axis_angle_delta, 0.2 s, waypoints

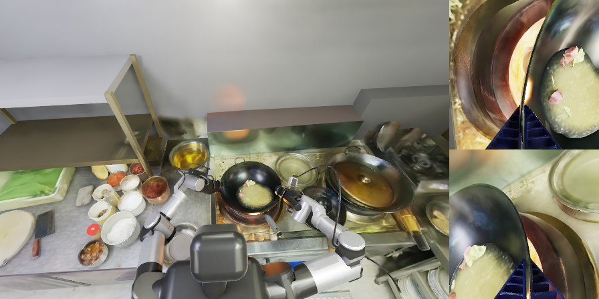R 538 -386 184, 84 11 -53, -15 -89 -42, 6. L 560 -47 154, 31 -58 -76, 0 -80 61, 5. Camera -92 -43 1227, 68 -2 -73, -6 -100 -2

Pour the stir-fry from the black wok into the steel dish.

right position: 0.5 1.4 3.6; rotation: -0.04 -0.76 0.65 2.3; gripper: 0.0
left position: -0.2 1.5 3.6; rotation: -0.28 -0.74 0.61 2.6; gripper: 0.0
